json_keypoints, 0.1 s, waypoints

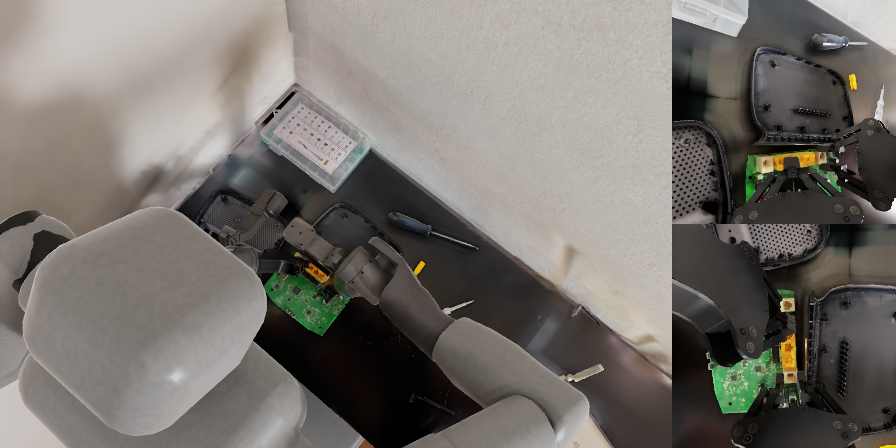R 274 15 28, -1 28 -96, 100 2 0, 15. L 271 75 33, 57 -42 -71, 5 -84 54, 0. Camera 76 -156 1224, 23 19 -95, 64 -77 0
{"right": {"points": [274.8, -19.3, 142.5, 256.8, 14.4, 27.5, 291.5, 15.2, 27.5]}, "left": {"points": [203.2, 125.6, 118.0, 271.7, 66.6, 38.5, 270.6, 83.4, 27.6]}}

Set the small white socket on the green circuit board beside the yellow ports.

{"right": {"points": [275.2, -20.1, 134.0, 264.1, 13.4, 18.9, 284.0, 13.9, 18.8]}, "left": {"points": [201.6, 125.5, 116.4, 269.5, 67.5, 35.6, 268.3, 84.4, 24.9]}}
